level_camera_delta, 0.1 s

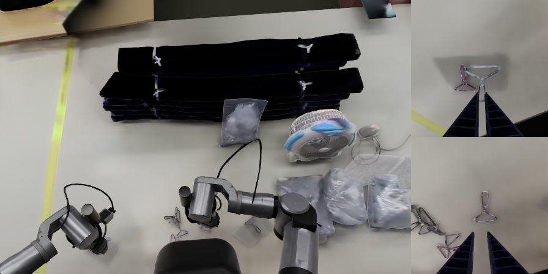R -27 1239 247, 0 100 0, 92 0 -38, 21. L -407 1240 168, -4 100 -3, 85 2 -52, 11. Camera 1299, -1 90 44, 100 1 0

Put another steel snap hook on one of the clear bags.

R504501501500498500499 L500500500500500500489
